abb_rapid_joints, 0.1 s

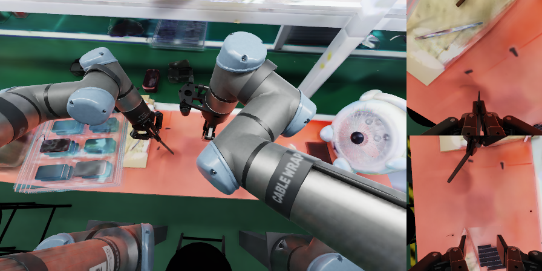R joints -39 -86 -122 -53 97 -33, 368 -10 170, 1 20 -98, 100 -9 -1, 46. L joints -80 -89 -126 -70 77 -38, 369 173 93, -22 -27 -94, 76 -65 0, 7. Camera 110 -25 673, 43 4 -90, 6 -100 -2
T_ROB_R: MoveAbsJ [-38.7,-85.9,-121.7,-52.9,96.9,-33.3], vmax, fine, tool0;
T_ROB_R: g_MoveTo 45.7;
T_ROB_L: MoveAbsJ [-79.9,-89.5,-126.1,-70.1,77.1,-38.3], vmax, fine, tool0;
T_ROB_L: g_MoveTo 6.6;

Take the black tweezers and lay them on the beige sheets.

T_ROB_R: MoveAbsJ [-38.9,-85.6,-121.6,-53.2,96.7,-33.5], vmax, fine, tool0;
T_ROB_R: g_MoveTo 45.4;
T_ROB_L: MoveAbsJ [-82.8,-91.9,-123.1,-73.7,87.9,-6.5], vmax, fine, tool0;
T_ROB_L: g_MoveTo 0.1;
